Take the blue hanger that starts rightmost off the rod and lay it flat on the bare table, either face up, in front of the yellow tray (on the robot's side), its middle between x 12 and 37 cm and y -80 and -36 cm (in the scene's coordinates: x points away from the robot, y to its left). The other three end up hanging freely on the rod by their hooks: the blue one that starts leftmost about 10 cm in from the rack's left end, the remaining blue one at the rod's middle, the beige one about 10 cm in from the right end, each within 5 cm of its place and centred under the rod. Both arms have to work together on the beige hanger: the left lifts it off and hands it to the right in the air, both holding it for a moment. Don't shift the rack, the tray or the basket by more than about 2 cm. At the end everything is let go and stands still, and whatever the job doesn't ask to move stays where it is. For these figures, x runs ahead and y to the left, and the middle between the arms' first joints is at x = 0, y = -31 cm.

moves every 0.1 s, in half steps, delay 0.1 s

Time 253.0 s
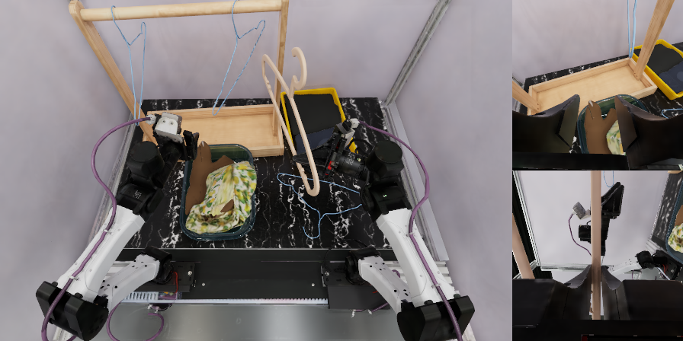C560 R519643343408501539502600502012 L451658378531507595595504468050

L563460536509512487493
L579458542509516487494
L568462534508514490500
L549462539508510490500
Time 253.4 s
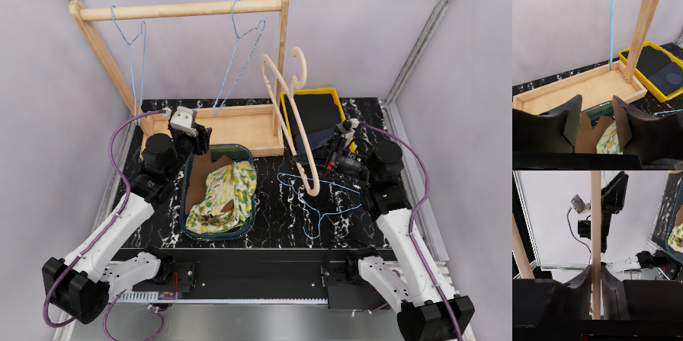C560 R519643343408501539502600502012 L460659383537506593593503462043

L535458541508506490500
L532456544508504490500
L527464541506504492500
L523468533504502493500
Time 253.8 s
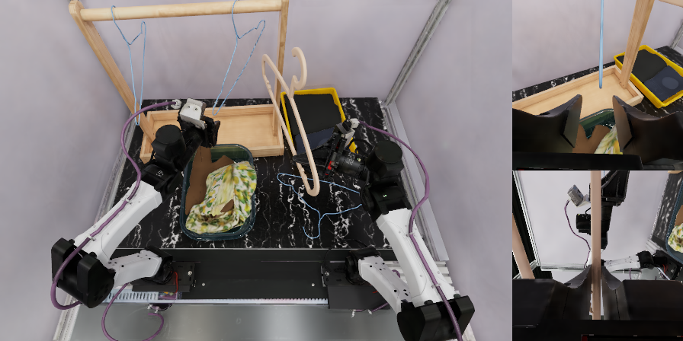C560 R519643343408501539502600502012 L465658389540505592592502460043

L518468529504502493500
L519468524504502493500
L516468523504502493500
L516472523504502493500
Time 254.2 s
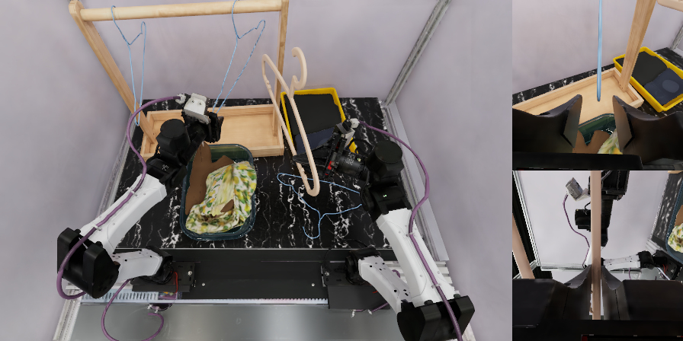C560 R519643343408501539502600502012 L467657393540505591592502460043

L516472523504502493500
L513472519504502493500
L512472514504502493500
L511470510504502493500
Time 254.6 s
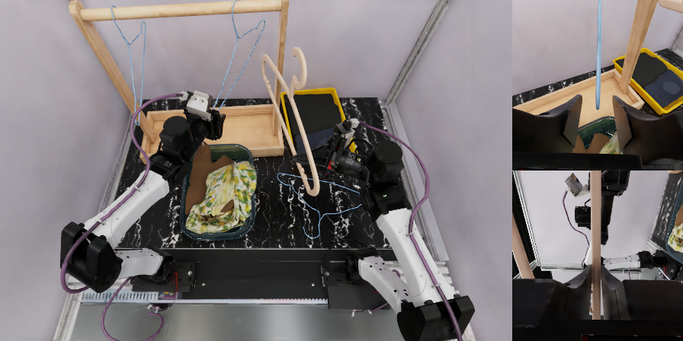C560 R519643343408501539502600502012 L469658395540504591591502460043

L510470508504502493500
L510472508502502493500
L508474508502502493500
L508480506503502495500
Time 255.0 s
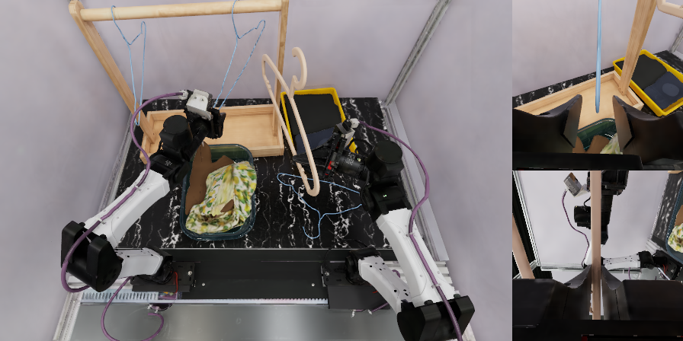C560 R519643343408501539502600502012 L469656395540503591591502460043

L505492503
hold
hold
hold
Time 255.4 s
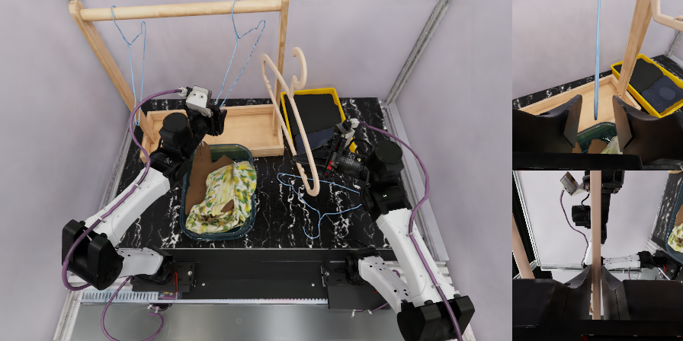C560 R519643343408501539502600502012 L470654396541501591591500459043

hold
hold
hold
L500498498500500500460
L500498498500500500460
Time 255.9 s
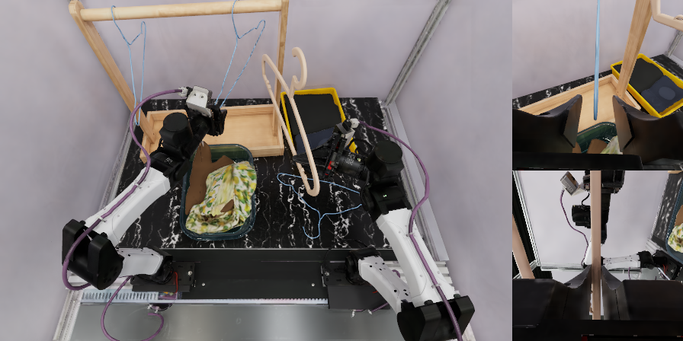C560 R519643343408501539502600502012 L470654396541502591591500459036

L500498498500500500472
hold
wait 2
L495484495
L491468490
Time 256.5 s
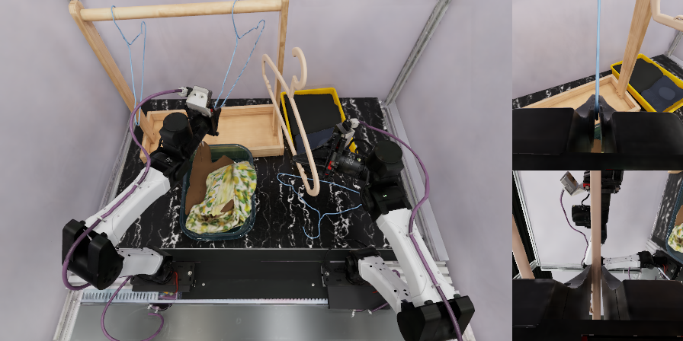C560 R519643343408501539502600502012 L470654396541502591591500459004

R486498526500502500490 L486464485500492500497
R472496552500504498490 L479470483500484500497
R462492571500508498490 L470482481498478500497
R456480585503510497490 L462490481498468500497
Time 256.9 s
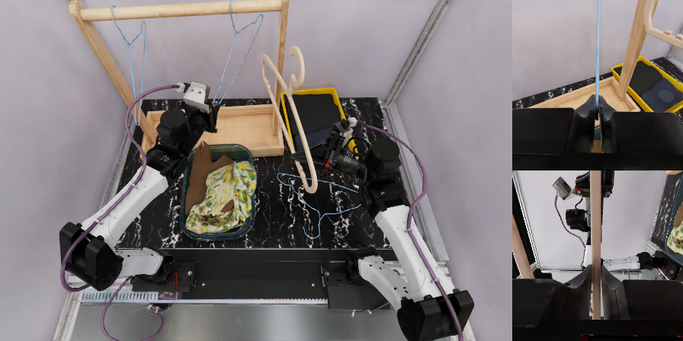C560 R518645347408503540503600499012 L469650395539501592592500461004

R455466584510512499490 L458492480500462500497
R459452574516512500490 L454492481500458500497
R457448575519512501490 L448496482500456500497
R456454577516512500490 L442500482498452500497
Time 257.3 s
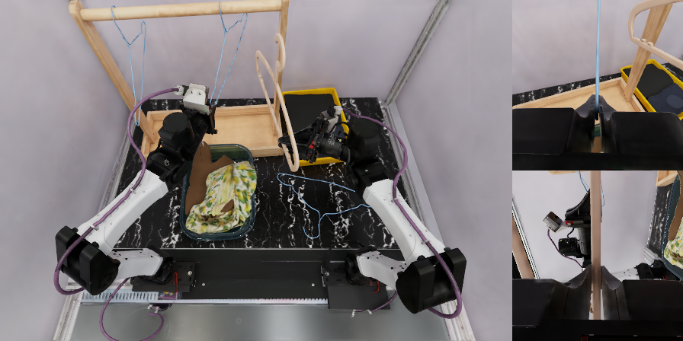C560 R511647361410508543506600494012 L466648393527501596596500473004

R456456577516512500490 L442504482498452500497
R454458580515512500490 L446510483498456500497
R456456577515512500490 L449514484498460500497
R457454573515512502490 L451516486498464500497
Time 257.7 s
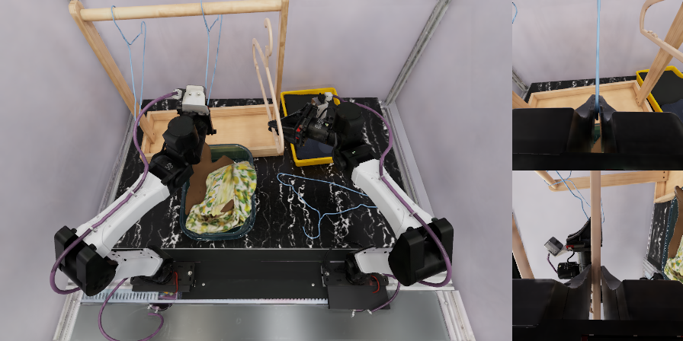C560 R505646374413510548508599494012 L461648392509501600600500491004

R467456550515510502490 L462518487498472500497
R471458540515508502490 L470524489498482500497
R475456533515506502490 L477528491498488500497
R473454534515504502490 L482532492498492500497
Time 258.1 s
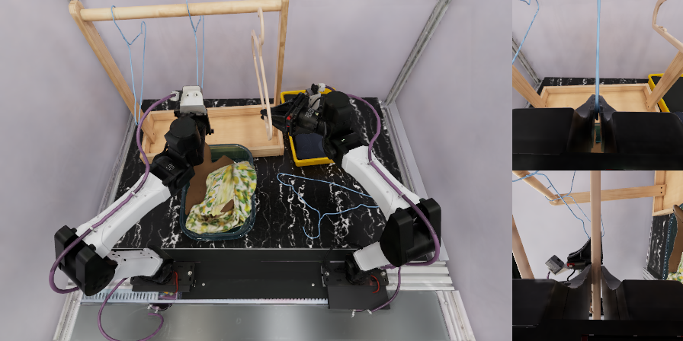C560 R500646383415511552509599494012 L457648391499501600600500501004

R474460529513504501490 L484530494498492500497
R477464522511502501490 L484526494500492500497
R479466516511502501490 L484522494500494500497
R480468511509502502490 L484524494500494500497
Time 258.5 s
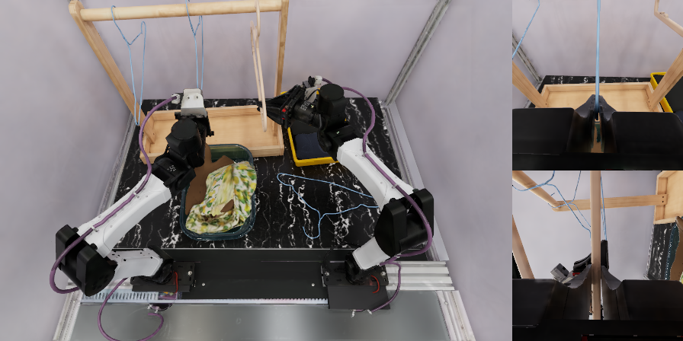C560 R498644389416510554509600496012 L456650391498501600600501502004

R482470511509502502490 L484524494
R480470511509502502490 L486522493
R480470511509500502490 L486522493
R483470504509500502490 L488518493
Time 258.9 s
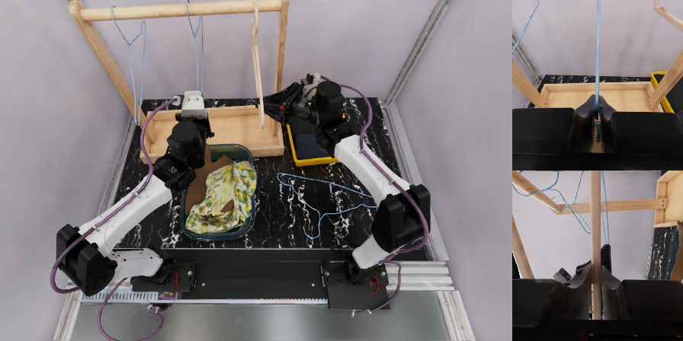C560 R497644391417510555509600496012 L456652391498501600600501502004

R485470500509500502490 L488518493
R488470495509500502490 L488516493
R488468493509498502490 L488516493
R488468493509498502490 L488514493
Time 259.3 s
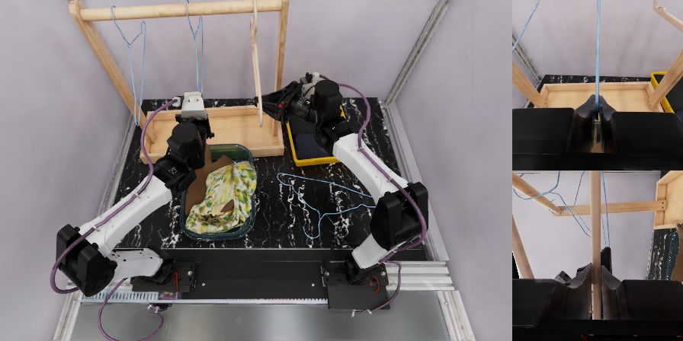C560 R496644392417510556509600496012 L456653391497501600600501503004

R488468493509498502490 L491508496
R490472494507498502490 L493502498
R495484497
R500496500
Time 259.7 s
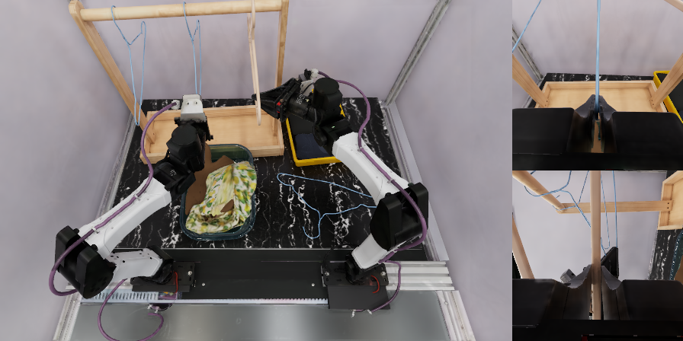C560 R495640391417507555508600499012 L455654390496501600600501504004

hold
hold
hold
R499510519498502499490 L500502500500500500540
R495518536 L500502500500500500540
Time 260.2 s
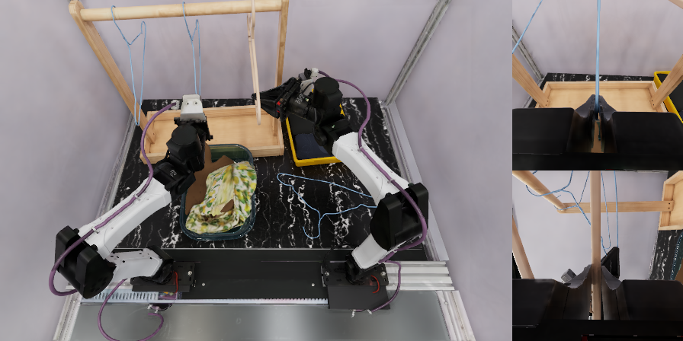C560 R495640391417507555508600500012 L455654390496501600600501504007

R494526549 L500502500498500500540
R497532554 L500504500498500500529
R500528548 L503504479498500500525
R503514545 L504504458498500500515
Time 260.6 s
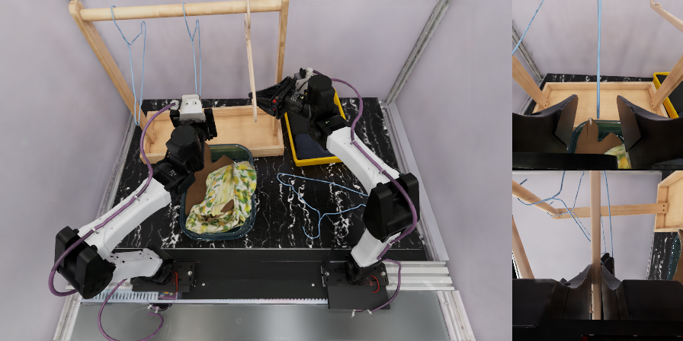C560 R492645398417510555510599496012 L455653390495500600600500505062

R508502541507502502490 L505506439
R510506541 L509506430
R511512536 L507512436495500503500
R510514531 L505520447491498506500
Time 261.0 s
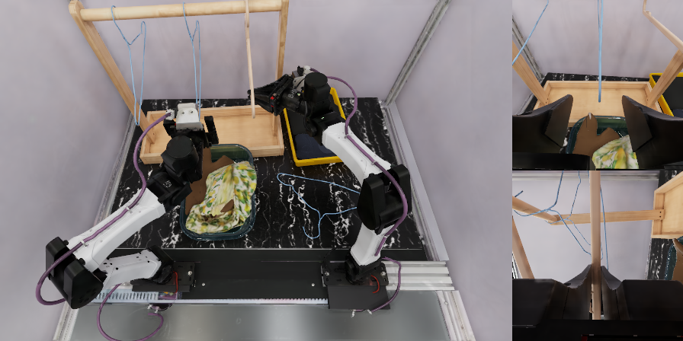C560 R491648404418510556510599497012 L455651381496497600600497504069

R510510524 L504526458490496509500
R510498516 L503528472490496509500
R509496510 L502528477490498509500
R510496508 L501524479492498508500
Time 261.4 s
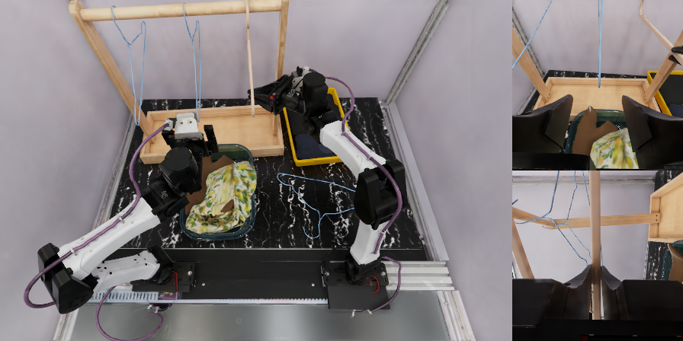C560 R491651407418511556510599496012 L455651375495498600600497505069

R510498508 L505522478492500508500
R511500510 L507520478494500508500
R511502510 L507520480494500508500
R511504510 L507522480492500508500
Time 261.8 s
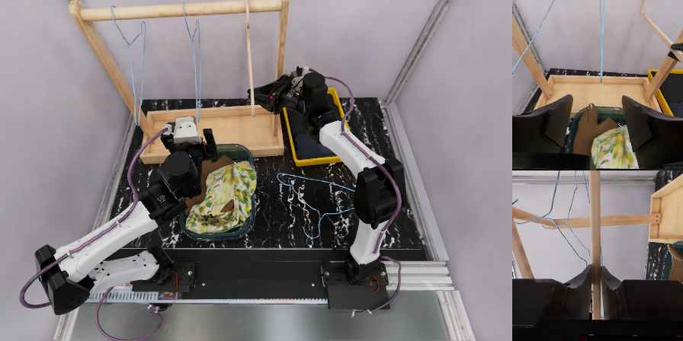C560 R491651407418510556510599497012 L455651372494498600600497506069

R511504510 L506520482492502508500
R510504508 L505520486492502508500
R510504508 L504520493494502508500
R510504508 L507520496494502508500
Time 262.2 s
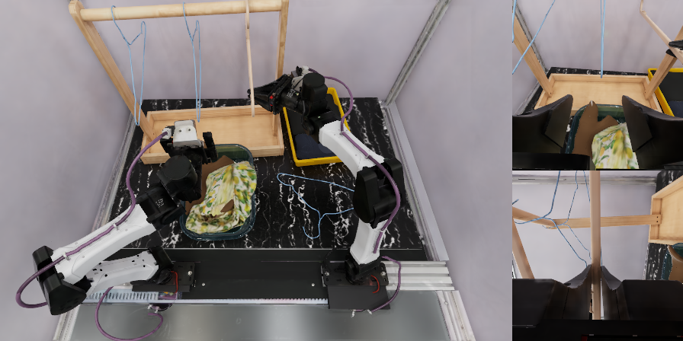C560 R491651408418509556509600497012 L455651370494498600600497506069

R512504507 L510522498492502510500
R512502505 L510520499494502508500
R510502506 L512520499494502508500
R505502503 L510518499494502508500
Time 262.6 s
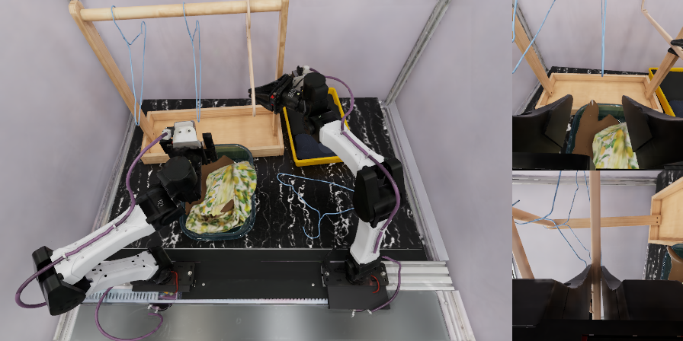C560 R492651408418509556509600498012 L455651369494498600600497506069

L508516500494502508500
L504514501495500505500
L502506501
hold
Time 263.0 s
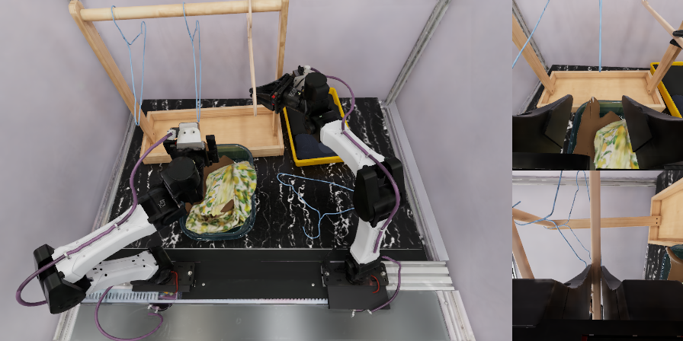C560 R493652409418508556509600498012 L456653369495501600600501505069

hold
L500496500
L500496500
L500496500
L500496500
L500496500
L500496500
L500496500
L500496500
L500496500
L500496500
L500496500
L500496500
L500496500
R500502500498500500540 L500496500
R500502500498500500540 L500496500
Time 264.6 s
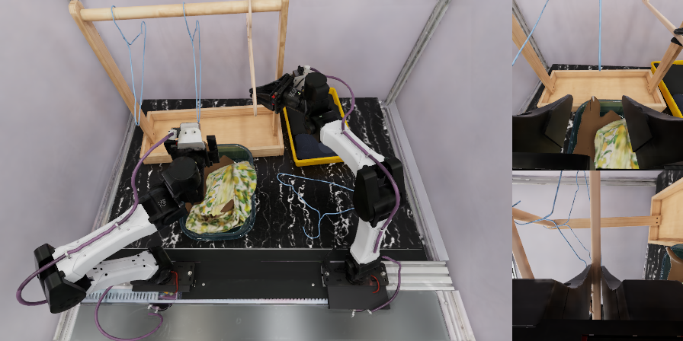C560 R493652409418508556509600498014 L456654369495501600600501505069

R500502500498500500540 L500496500
R500504500498500499509
R500504500498500499505
R500504500
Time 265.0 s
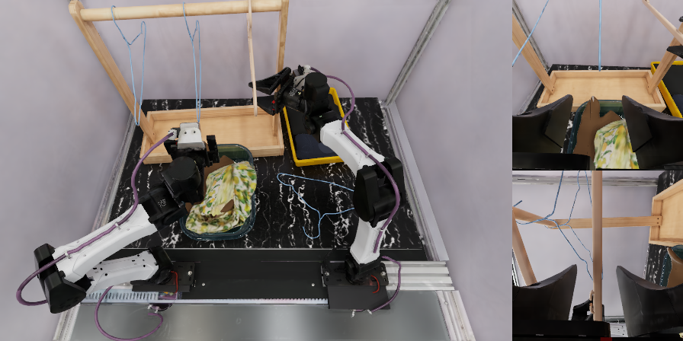C560 R493651409417508556509600499057 L456654369495501600600501505069

R500504500
R500504500
R527504516498506499500
R551504530498512499500
R579498525498516499500
R596492513500516500500
R589486475500510500500
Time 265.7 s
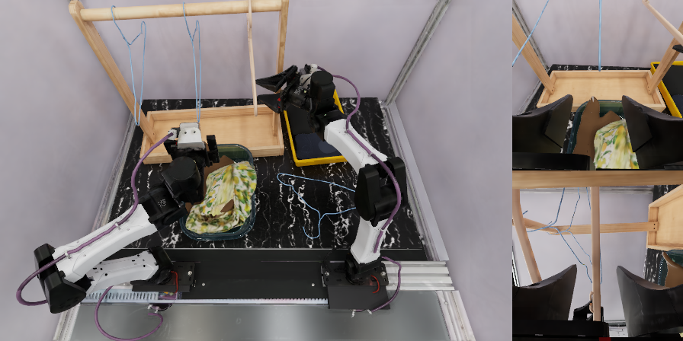C560 R499652413421509560509600497057 L456654369495501600600501505069

R577466439
R566442417507498502500
R549436426509496502500
R543450435506498500500
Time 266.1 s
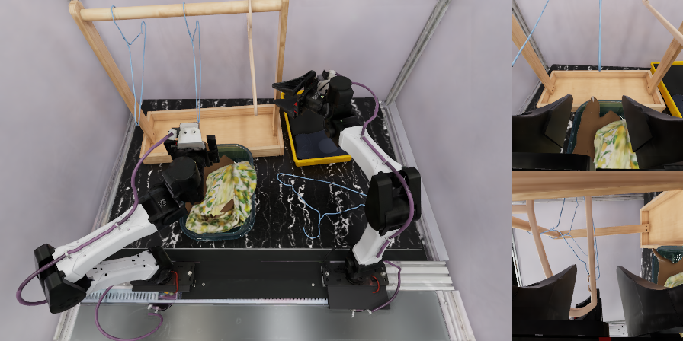C560 R511651408423510563509599495057 L456654369495501600600501505069

R537474449
R534496456
R533496461
R528492464
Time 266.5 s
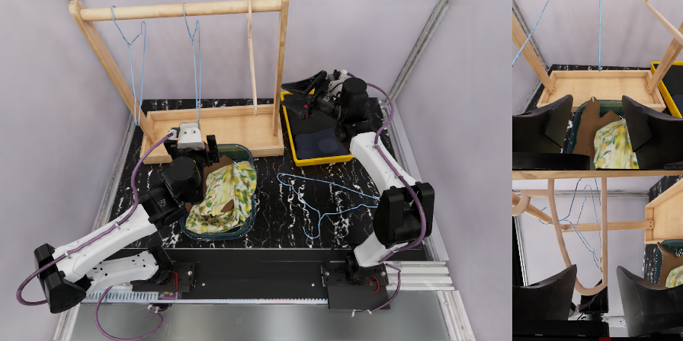C560 R516647401423509563508600496057 L456654369495501600600501505069

R525486467
R521486468
R520488472
R520492472
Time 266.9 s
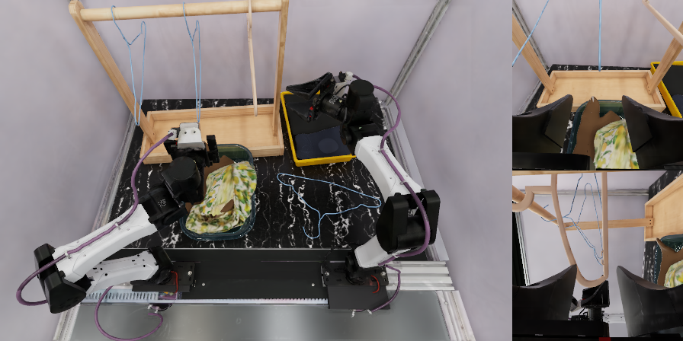C560 R519645398423509563508600496057 L456654369495501600600501505069

R520492472
R516492475
R514492480
R508494483
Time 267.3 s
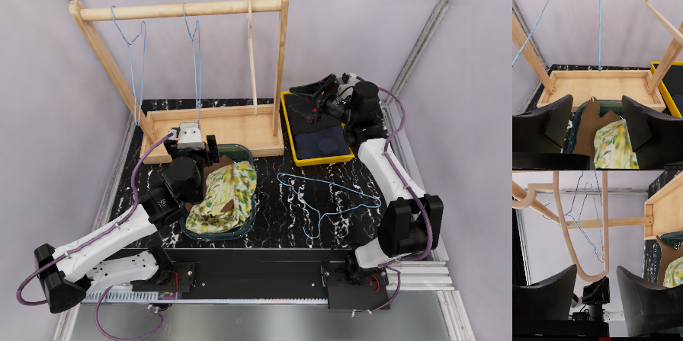C560 R521645396423509563508600496057 L456654369495501600600501505069

R507496488
R507496488
R507496488
R507496488
